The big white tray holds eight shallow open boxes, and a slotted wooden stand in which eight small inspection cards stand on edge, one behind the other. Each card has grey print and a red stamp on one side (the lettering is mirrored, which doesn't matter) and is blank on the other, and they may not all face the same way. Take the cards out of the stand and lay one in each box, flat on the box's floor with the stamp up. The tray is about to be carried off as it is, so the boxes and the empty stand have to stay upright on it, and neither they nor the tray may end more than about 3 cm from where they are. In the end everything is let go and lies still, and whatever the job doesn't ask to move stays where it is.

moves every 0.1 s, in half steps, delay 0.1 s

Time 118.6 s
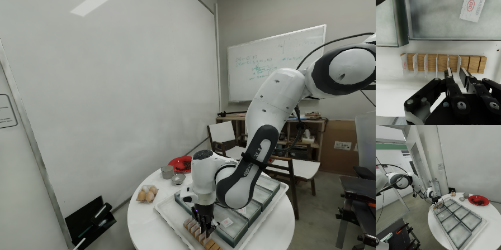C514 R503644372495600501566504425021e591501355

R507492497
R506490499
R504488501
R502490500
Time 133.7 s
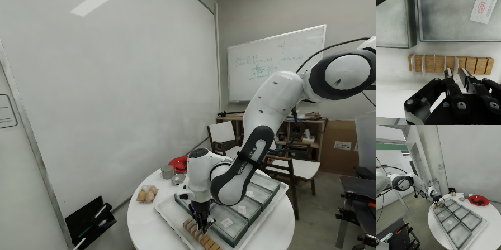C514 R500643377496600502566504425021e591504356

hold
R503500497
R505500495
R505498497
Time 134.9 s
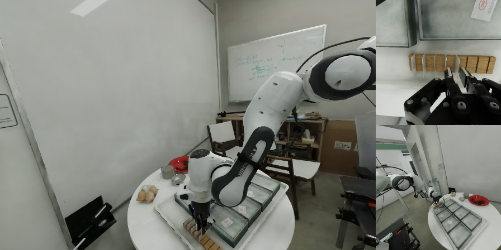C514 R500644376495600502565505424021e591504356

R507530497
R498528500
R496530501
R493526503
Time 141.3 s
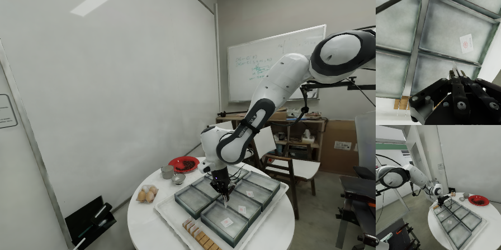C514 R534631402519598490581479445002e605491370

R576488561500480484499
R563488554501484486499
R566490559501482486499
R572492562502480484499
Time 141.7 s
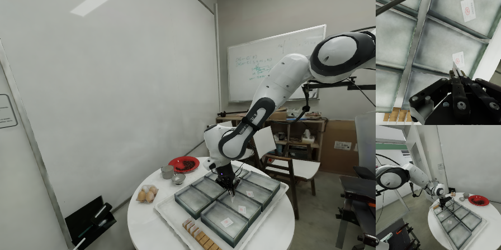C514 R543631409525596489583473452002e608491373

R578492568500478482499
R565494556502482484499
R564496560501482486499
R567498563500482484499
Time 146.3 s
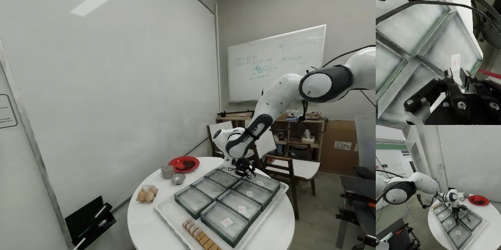C514 R582637449556583498582444490022e612509383

R441480435502520517500
R436482431502520519500
R427482427503522521500
R442484439504518517500
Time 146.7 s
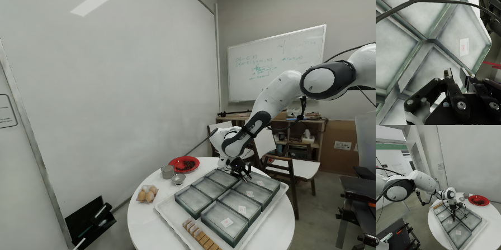C514 R573635441552586496584448482022e611506381

R439484436504518517500
R436486433504520519500
R427486427503522521500
R442484439504518517500
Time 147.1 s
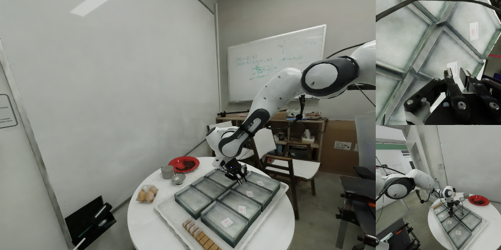C514 R563635434546589494585454475022e609504379

R441484437504518517500
R436484433504520519500
R427486427505522522500
R444484440504520517500
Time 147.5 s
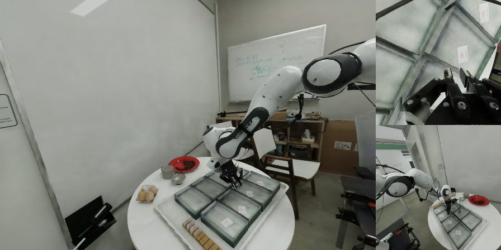C514 R553634427540592494586461468022e607502377

R443484437504520517500
R437484436504520519500
R428486430503522521500
R444486440502518517500
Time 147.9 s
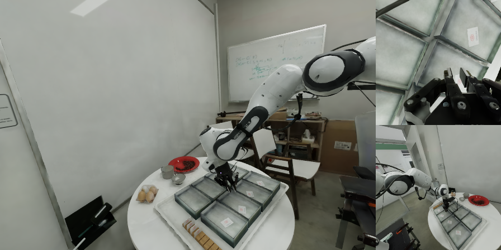C514 R544634420533594494586467460022e605501375

R444486440502520517500
R439486436504522517500
R430486430504524519500
R444484442502518517500
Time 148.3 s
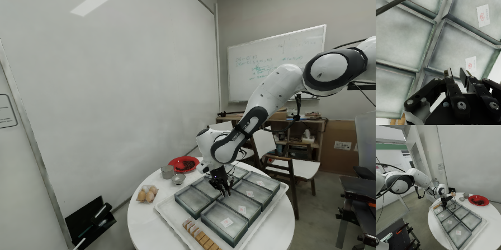C514 R535635412527596494584474453022e603501372

R442484439504518517500
R439486438504520517500
R432488430504524519500
R446486442503520515500
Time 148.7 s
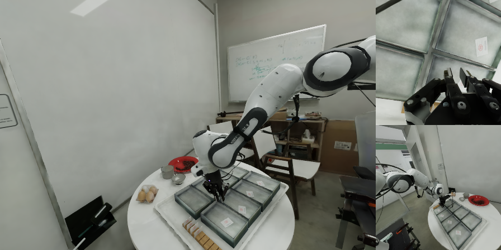C514 R525635405520598495582481447022e601500369

R444488442502520517500
R438492440504520517500
R429494434504522519500
R445496444502520517500
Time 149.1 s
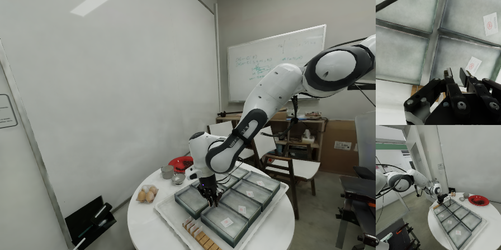C514 R516635397514599497579487440022e598501366

R442500443502520517500
R437506444502522519500
R433510445504522519500
R441510453502520517500
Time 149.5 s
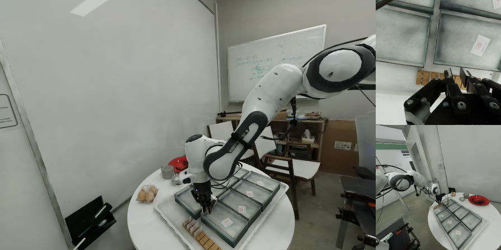C514 R507635389507600498575494434022e595501362

R448514461502520517500
R451514472504520517500
R458516480504520517500
R461514483505518515500
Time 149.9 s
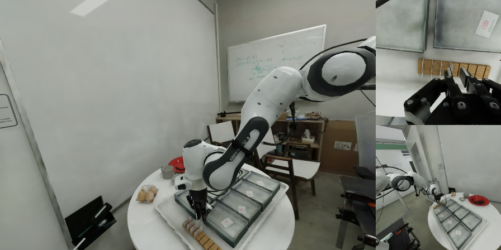C514 R500637383501600500571499429022e593503359

R466512486503516513500
R475510492502512511500
R480512497500510508500
R485514501500508508500
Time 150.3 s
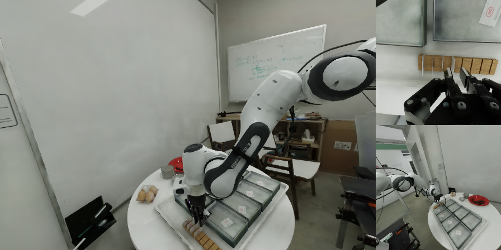C514 R498640380498600502568503426022e591505357

R485516503500508508500
R485518501500508508500
R486512499499508506500
R484506498499506506500
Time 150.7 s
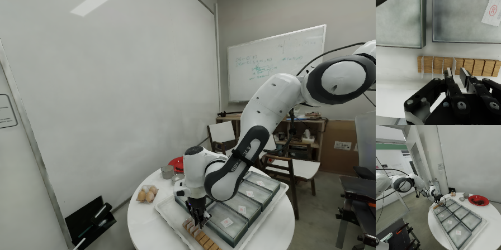C514 R498643381498600502567503426022e591507357

R484500498501506506500
R486496499501506506500
R486496499501506506500
R488496499499506506500
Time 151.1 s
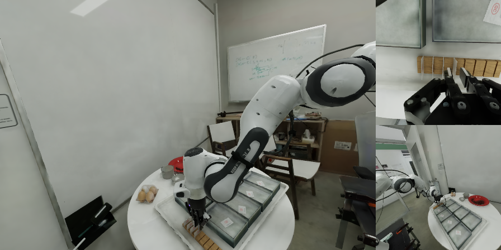C514 R497644381497600502567503426022e590508357

R490496500499506506500
R494496501
hold
hold
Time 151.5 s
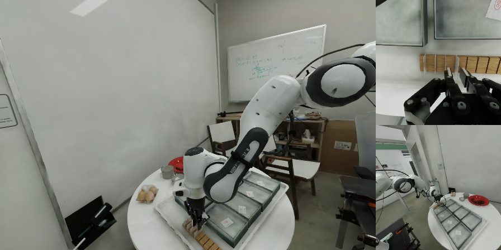C514 R496643381495600502565505424022e590508357

hold
R503500497
R505500497
R505500497
R504500499
R504500499
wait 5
R509508496499500498500
R518518492499500496500
R514526495
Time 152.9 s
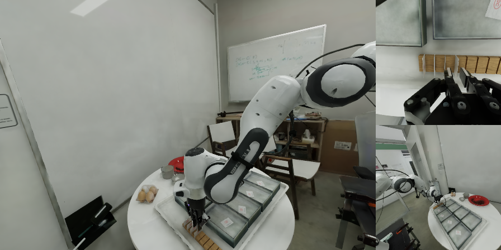C514 R496644380495600502565504424022e590508357

R504530499
R498530501
R494528501
R489524502
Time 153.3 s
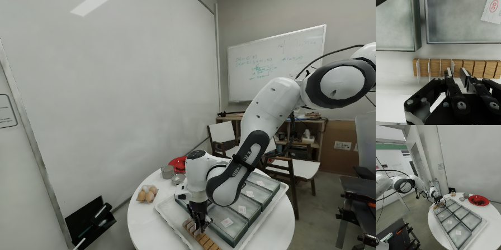C514 R499647380497600501565503424022e590509357

R487518503
R485514505
R485512505
R491512502500502500500
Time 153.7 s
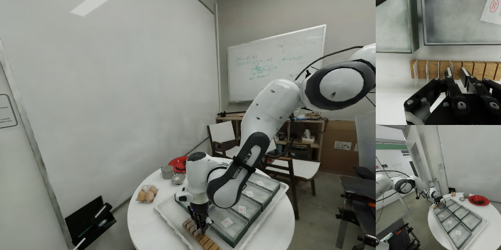C514 R499648379497600501565502424022e590510357

R496512499499502498500
R498512500499500498478
R498510500499500498478
R496506501499500498482
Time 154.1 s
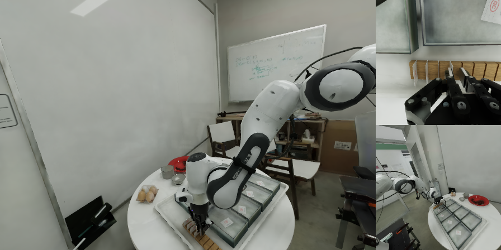C514 R499649379497600501564502424014e590510357

R496506501499500498491
R496506501
R496506501
R498506501
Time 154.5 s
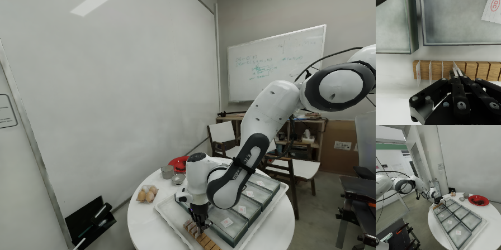C514 R499649379497600501564502423002e590511357

R498506500
R499506498
R500506498
R500506498
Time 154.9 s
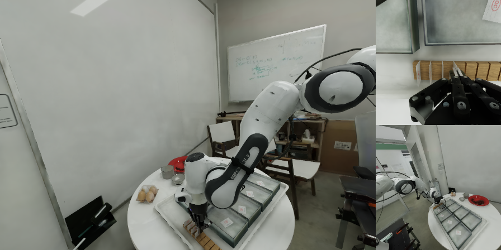C514 R499649380498600501564501423002e590511357

R503492497
R505478497
R505456497
R505434497
R500406498
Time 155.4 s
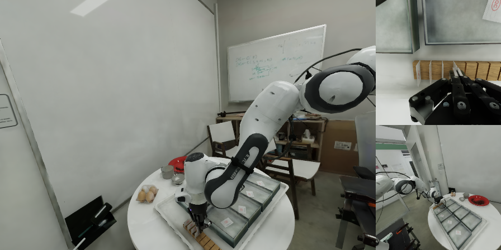C514 R498648380498600500564502423002e590511356

R502386500500500502498
R511390498
R521404497
R530432495
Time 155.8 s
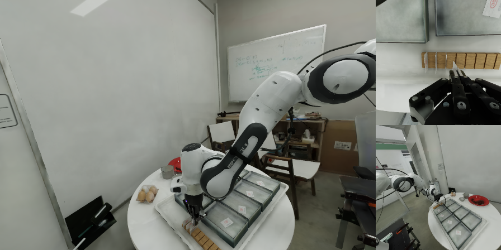C514 R494638381496600501564504423002e590505356

R532456493
R533470491
R531476491
R527474492
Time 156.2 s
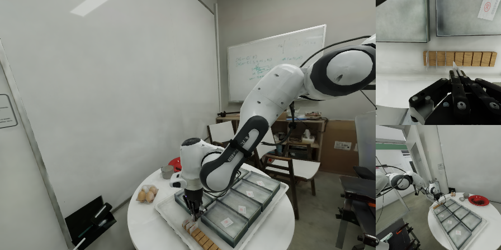C514 R495634381496600501564503423002e591501356

R524472493
R522474495
R522482493
R521494489
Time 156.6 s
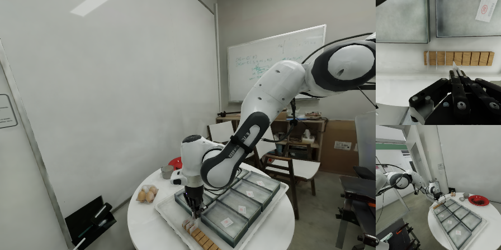C514 R496631381496600501563503423002e592499357

R517506488
R510510492
R501510496
R496506501
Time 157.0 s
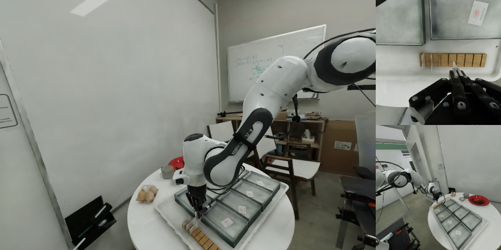C514 R499630379498600500564501423002e593496357

R491504504
R491502504
R491502504
R491502504
R491502504
R493504504
R493504504
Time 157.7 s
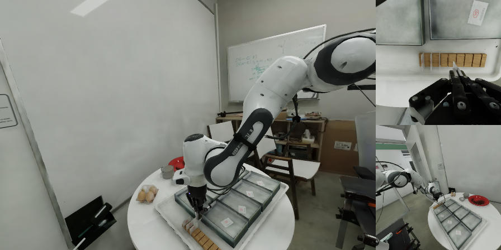C514 R499630379497600500564502423002e593496357

R495504503
R495506503
R498506501
R498506501
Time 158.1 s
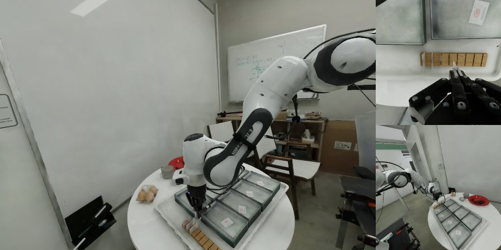C514 R498630380497600500564502423002e593496357

R500504500
hold
hold
hold
